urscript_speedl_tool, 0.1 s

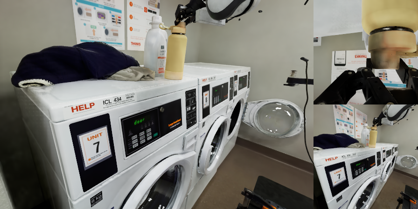R 104 -124 789, -41 45 80, -89 0 -46, 40. Camera 136, 2 34 94, 100 -6 0

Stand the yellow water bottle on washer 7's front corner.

speedl(in_tool([-0.003, -0.002, -0.003, -0.01, -0.02, 0.03]), a=5)
rq_move(24)
